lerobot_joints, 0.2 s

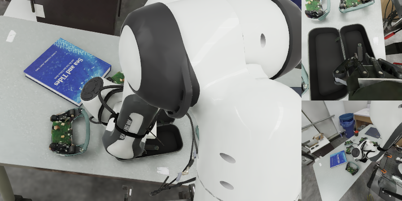R joints 13 31 -1 -139 -57 147 -17, 387 14 21, -7 -50 -87, -99 13 1, 33. Camera 10 199 888, 52 -23 -82, -13 -97 18
{"j1.pos": 12.6, "j2.pos": 31.3, "j3.pos": -0.6, "j4.pos": -139.4, "j5.pos": -56.6, "j6.pos": 147.2, "j7.pos": -16.6, "grip.pos": 41}

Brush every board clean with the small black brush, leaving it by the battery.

{"j1.pos": 12.7, "j2.pos": 31.9, "j3.pos": -0.8, "j4.pos": -139.0, "j5.pos": -57.1, "j6.pos": 147.5, "j7.pos": -16.2, "grip.pos": 41}
